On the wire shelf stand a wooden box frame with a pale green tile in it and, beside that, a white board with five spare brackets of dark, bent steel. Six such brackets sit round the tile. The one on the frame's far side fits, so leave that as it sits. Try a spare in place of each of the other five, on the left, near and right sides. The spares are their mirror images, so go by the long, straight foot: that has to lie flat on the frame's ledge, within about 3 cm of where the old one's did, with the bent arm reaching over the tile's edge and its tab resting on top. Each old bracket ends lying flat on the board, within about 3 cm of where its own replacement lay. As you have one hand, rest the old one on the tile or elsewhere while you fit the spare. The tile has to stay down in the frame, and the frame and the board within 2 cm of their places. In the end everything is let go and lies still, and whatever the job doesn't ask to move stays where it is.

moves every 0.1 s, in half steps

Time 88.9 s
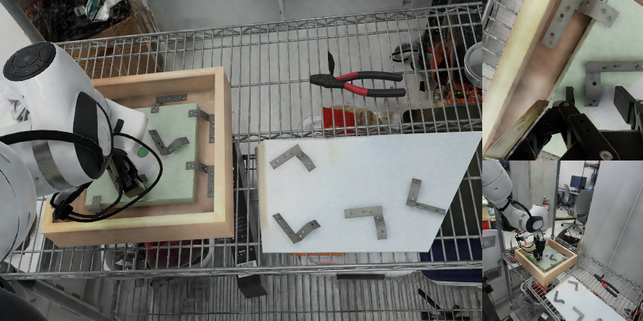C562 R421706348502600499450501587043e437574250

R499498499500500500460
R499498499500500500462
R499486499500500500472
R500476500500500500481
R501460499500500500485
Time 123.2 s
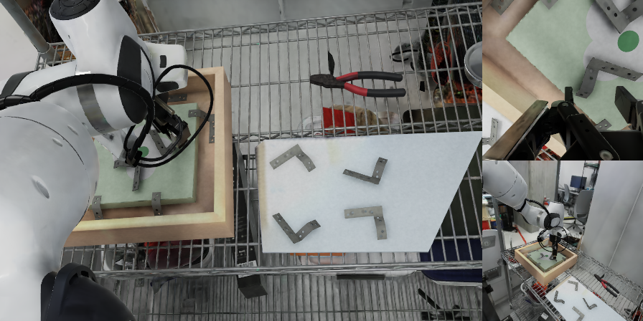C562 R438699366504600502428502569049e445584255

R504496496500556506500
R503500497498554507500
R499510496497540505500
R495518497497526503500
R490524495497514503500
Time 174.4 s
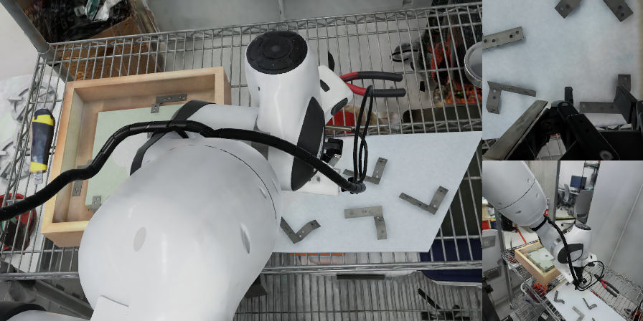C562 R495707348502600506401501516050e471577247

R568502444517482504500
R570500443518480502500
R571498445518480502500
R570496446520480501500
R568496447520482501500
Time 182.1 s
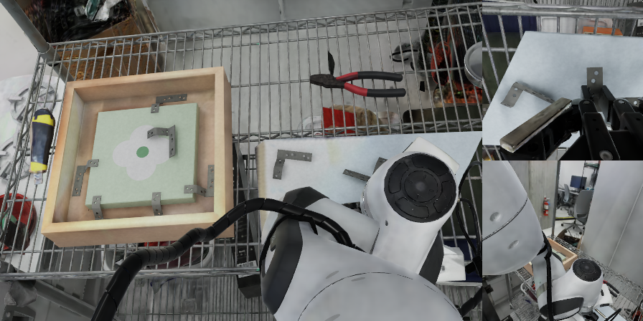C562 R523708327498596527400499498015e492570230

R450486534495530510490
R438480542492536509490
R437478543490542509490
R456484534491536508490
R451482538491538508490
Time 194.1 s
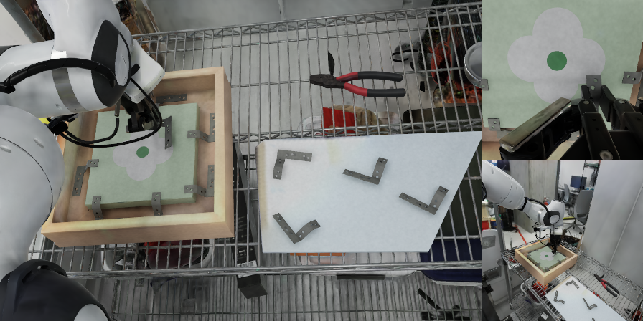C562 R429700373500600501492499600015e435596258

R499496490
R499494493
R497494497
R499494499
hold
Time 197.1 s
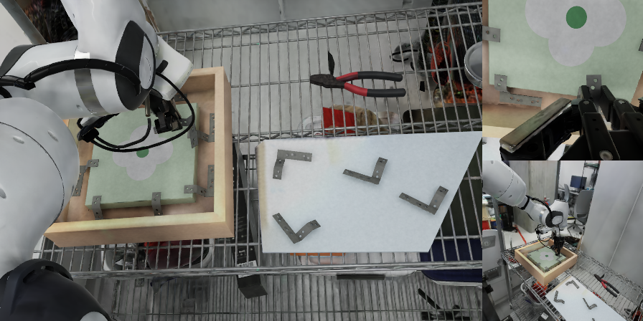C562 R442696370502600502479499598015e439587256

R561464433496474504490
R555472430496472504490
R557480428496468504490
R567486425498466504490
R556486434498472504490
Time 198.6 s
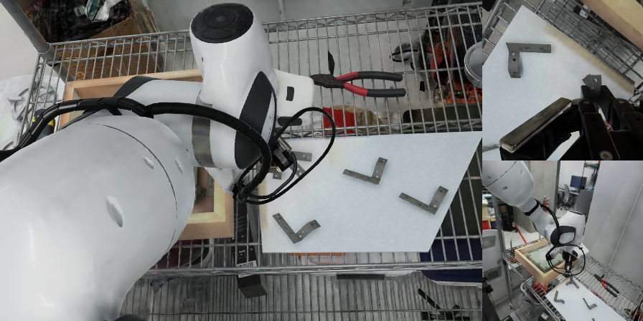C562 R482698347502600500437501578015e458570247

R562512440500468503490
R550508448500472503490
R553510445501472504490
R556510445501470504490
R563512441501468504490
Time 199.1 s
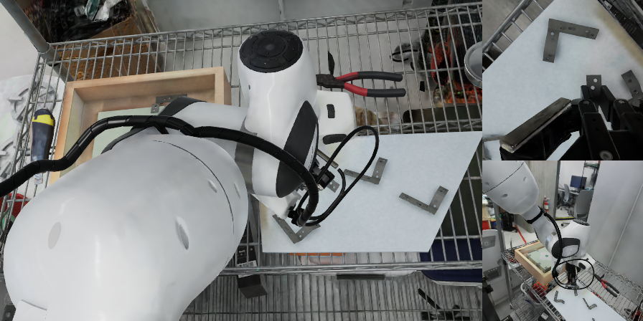C562 R494703340501600500426501567015e464570246

R551508449500474503490
R554510449500474503490
R554512452500472503490
R555514454500470503490
R549514459501474504490
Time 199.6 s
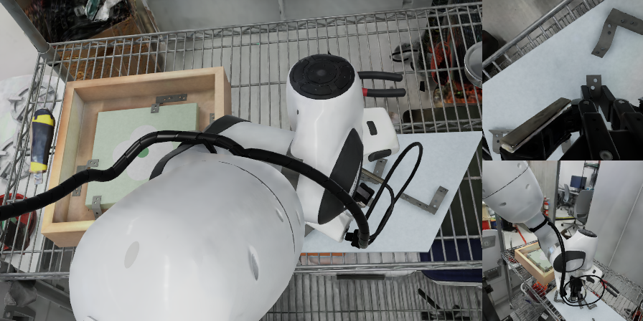C562 R507706332501600499417501555015e471570243

R539522465501478504490
R527526473501480504490
R518526478501484501490
R512524484501486501490
R509520486501488501490
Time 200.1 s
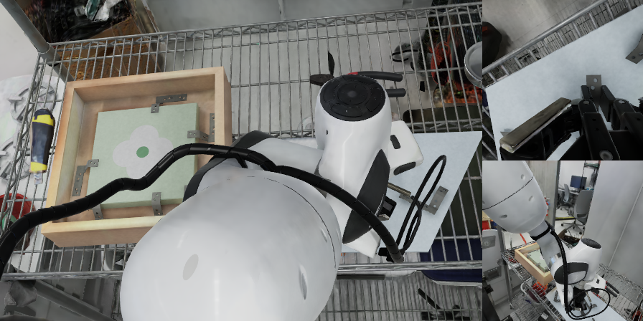C562 R513711328501600499412501548015e475572243

R506518489503490503490
R503516492503492503490
R500516494503494503490
R499516496
R497514497
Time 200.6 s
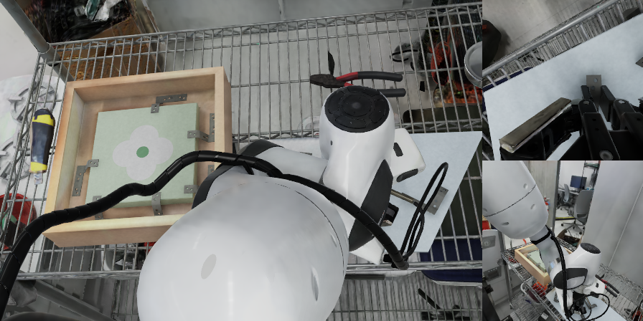C562 R513714327501600500412501547015e476574243

R497508497
hold
hold
hold
hold
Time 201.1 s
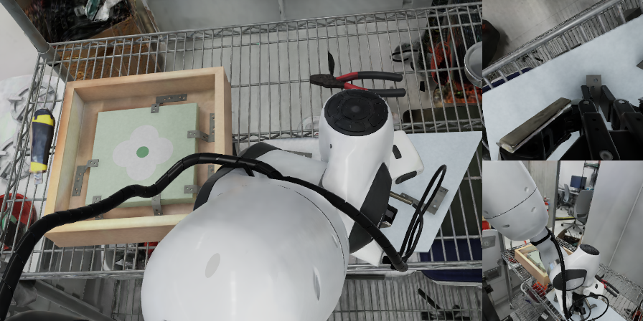C562 R513715327500600500411500546015e477574244

hold
hold
hold
hold
hold
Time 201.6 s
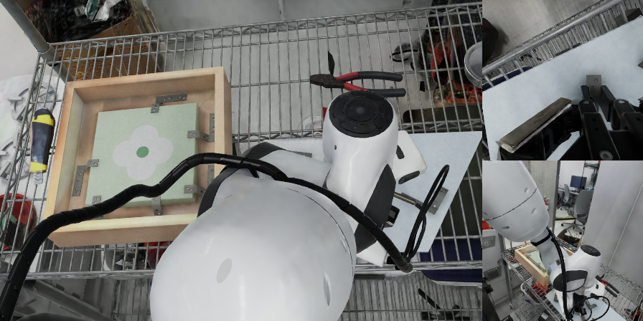C562 R513715327500600501411499545015e478574243

hold
hold
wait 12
R501500499499500499525
R501500499499500499525
R503488500499500499525
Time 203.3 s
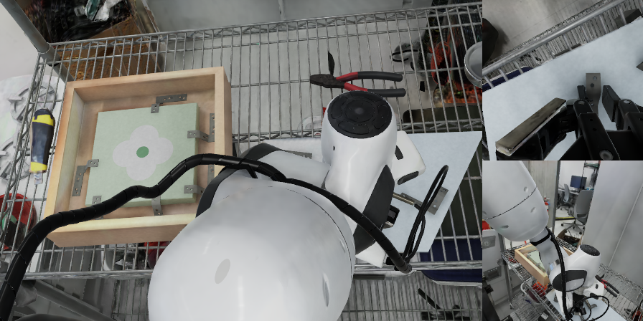C562 R513715327500600501411499545027e477574243

R500478500499500499516
R500456500499500501507
R497438497
R498408494496500501540
R495386491496500501540
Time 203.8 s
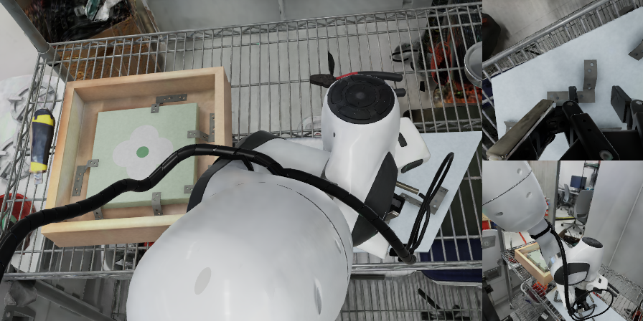C562 R514706329501600502411500545046e476569240

R492374488496500501540
R490372485496500504538
R487410485496502504529
R485450486496500504520
R485486489496500504511
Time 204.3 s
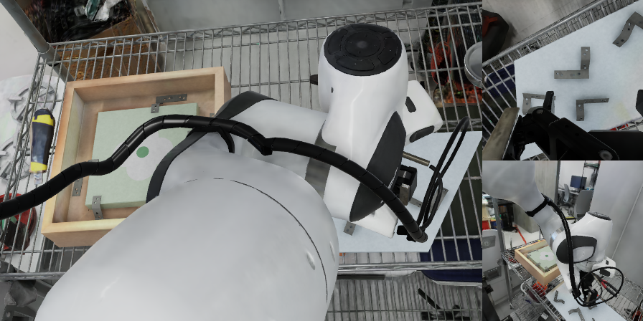C562 R515687328502600502411501545087e473559234

R486504491495500507500
R488508495497502505500
R490506498497502505500
R491502502
R494502502
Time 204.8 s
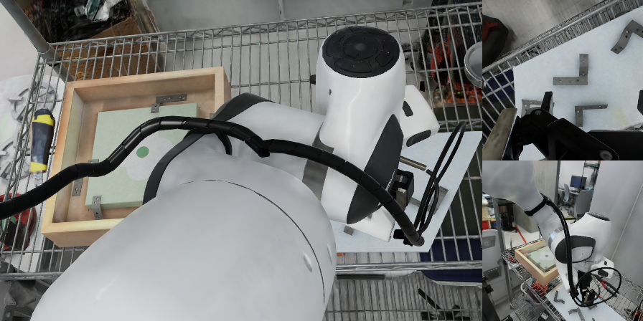C562 R513688326501600500411501545088e473558233

R497500505
R502500506
R504500507
R505500506
R504502504
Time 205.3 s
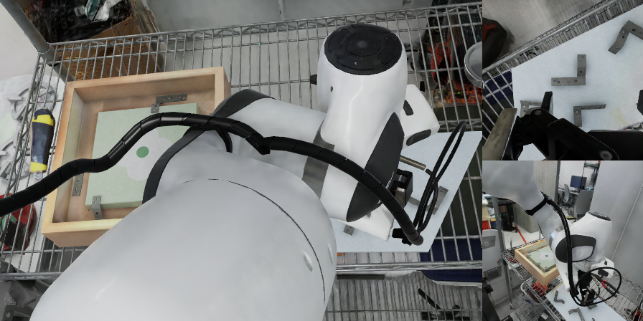C562 R513687327500600500411500546088e473558233

R503504503
R501504501
R500504503
hold
hold
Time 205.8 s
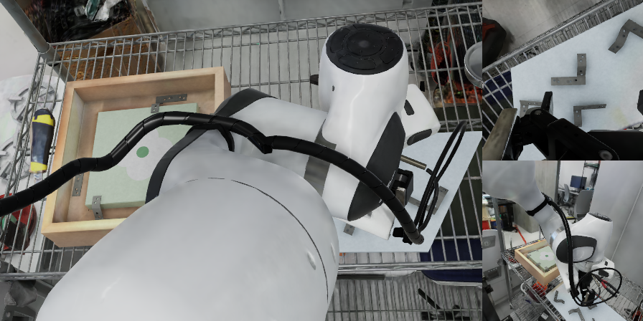C562 R513688327499600500411499546088e473559234

hold
hold
hold
hold
hold
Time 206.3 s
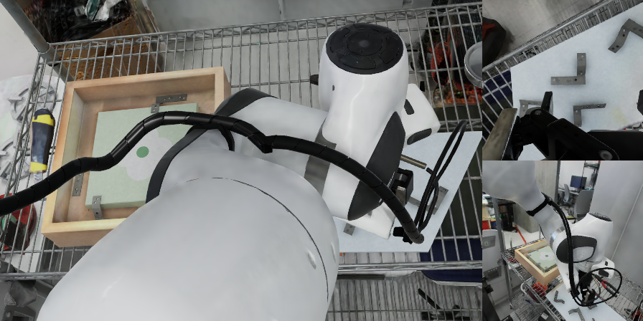C562 R513688327499600500411499545088e473559234

hold
hold
hold
hold
hold
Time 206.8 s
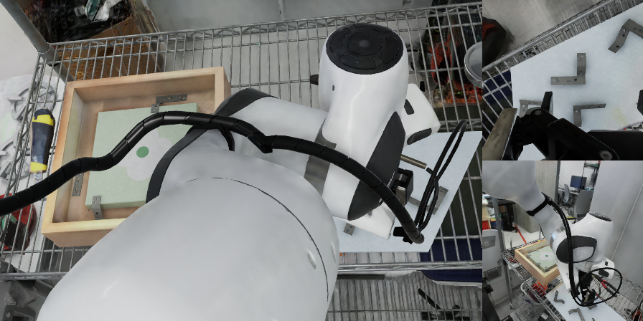C562 R513688327499600500411499545088e473559234

hold
hold
hold
hold
hold
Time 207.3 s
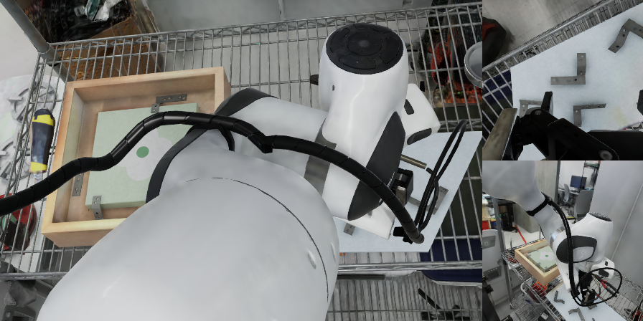C562 R513688327499600500411499545088e473559234

done
